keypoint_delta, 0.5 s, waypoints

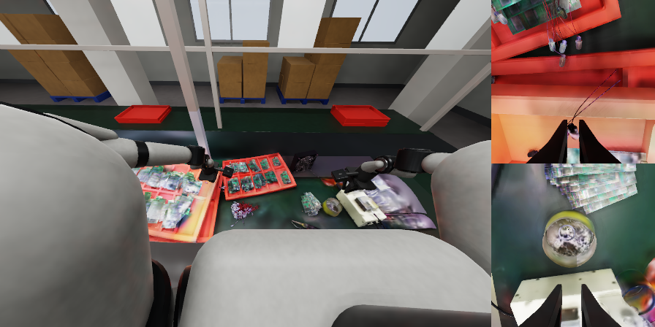R 432 496 327, -10 100 0, -3 0 100, 14. L -159 550 415, 1 99 11, -14 11 -98, 8. Base. Camera 669, 1 72 70, 100 -1 0

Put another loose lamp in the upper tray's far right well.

R500500500500500496500500505 L443523537495500514499500499 B500500500
